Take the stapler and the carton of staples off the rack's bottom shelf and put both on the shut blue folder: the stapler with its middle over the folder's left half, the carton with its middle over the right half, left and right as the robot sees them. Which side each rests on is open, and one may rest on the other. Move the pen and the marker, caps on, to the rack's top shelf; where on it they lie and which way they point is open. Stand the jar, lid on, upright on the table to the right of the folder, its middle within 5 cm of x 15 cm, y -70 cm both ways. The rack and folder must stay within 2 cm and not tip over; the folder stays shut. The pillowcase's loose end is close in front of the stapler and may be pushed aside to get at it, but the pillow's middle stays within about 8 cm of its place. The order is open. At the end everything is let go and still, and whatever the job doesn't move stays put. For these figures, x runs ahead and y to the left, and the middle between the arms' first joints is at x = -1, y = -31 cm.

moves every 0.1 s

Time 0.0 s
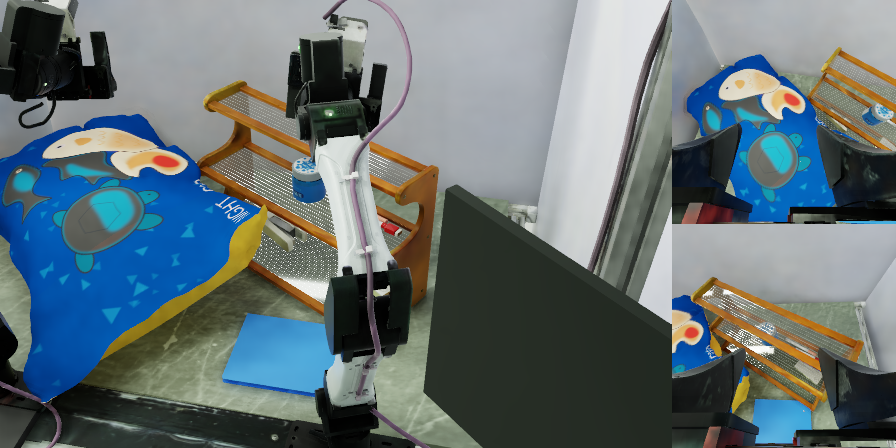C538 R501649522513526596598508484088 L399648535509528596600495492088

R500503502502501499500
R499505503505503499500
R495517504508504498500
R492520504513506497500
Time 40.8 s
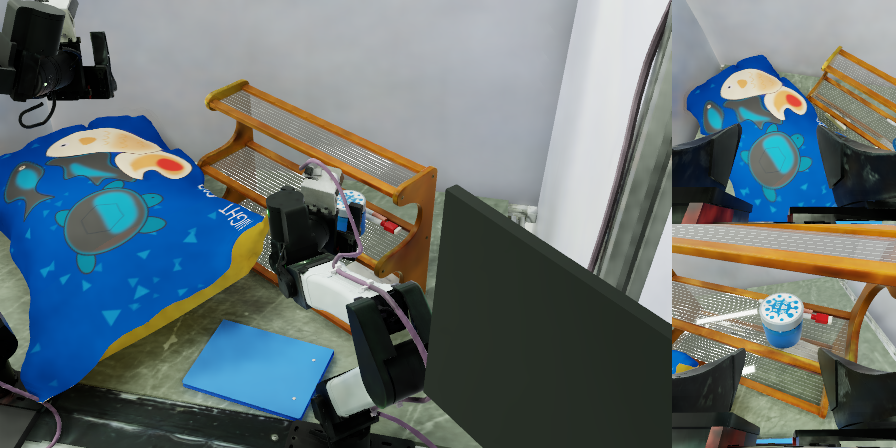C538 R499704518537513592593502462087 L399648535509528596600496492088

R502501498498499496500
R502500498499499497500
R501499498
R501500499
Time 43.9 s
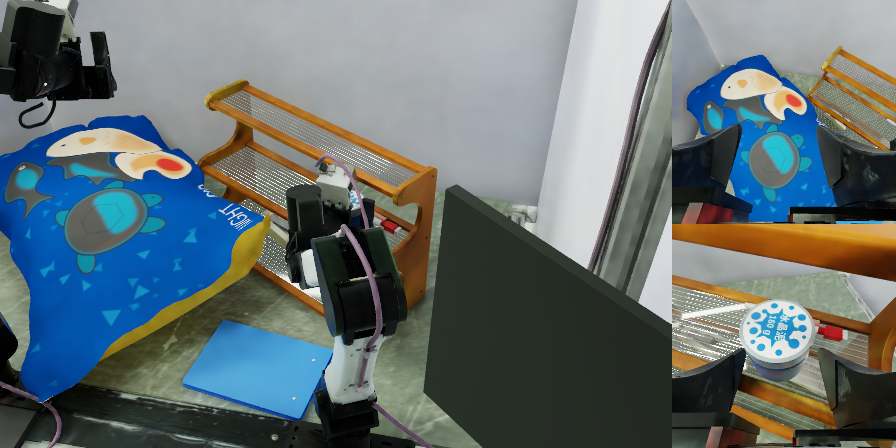C538 R506714533540517590592497460087 L399648535509528596600496492088

R499491503503500501500
R500496501
hold
hold
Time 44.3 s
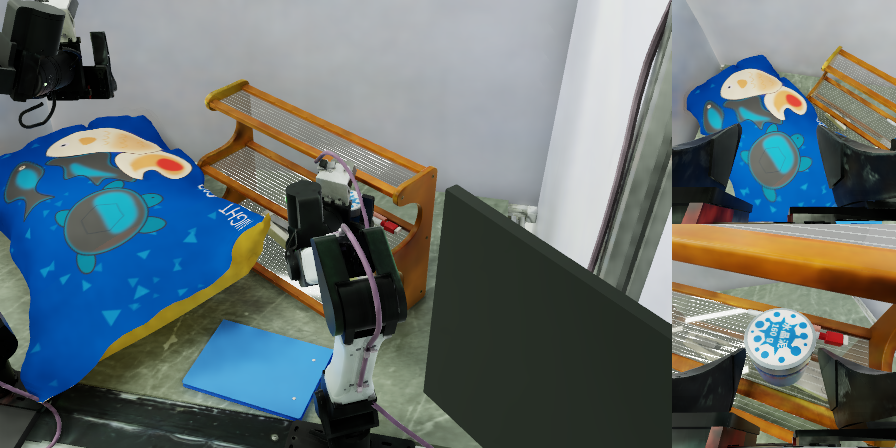C538 R506713534540515590592498460087 L399648535509528596600496492088

R500500499500500500467
R500500499500500500467
R500500499500500500476
R500500499500501500490
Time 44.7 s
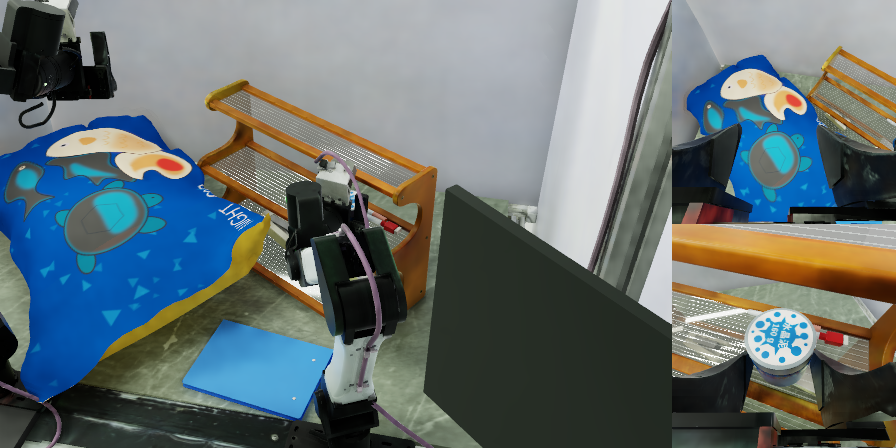C538 R506713534540515590592498460065 L399648535509528596600496492088

R500500499500500500490
R500500499500500500490
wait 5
R500499499498500500490
R500495498
R501491498497500499490
R500487495497501499490
R499483493
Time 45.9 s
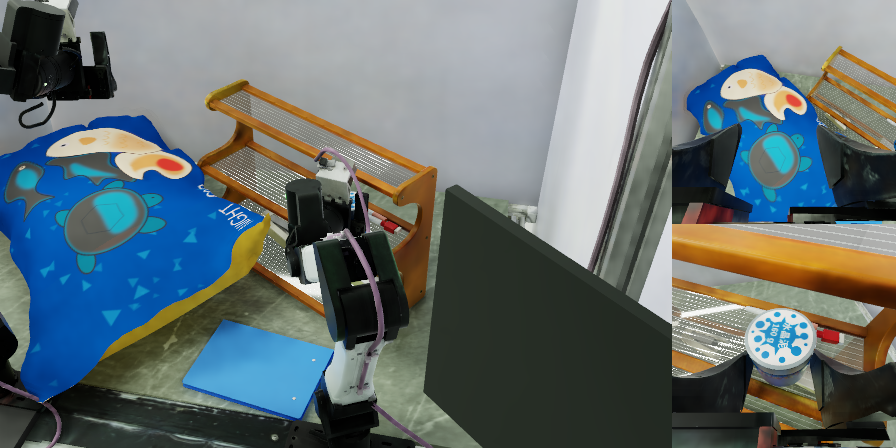C538 R506712533540519590591496460065 L399648535509528596600496492088

R494481481501503500490
R490481469502506501490
R486484460502507501490
R488492455501508501490
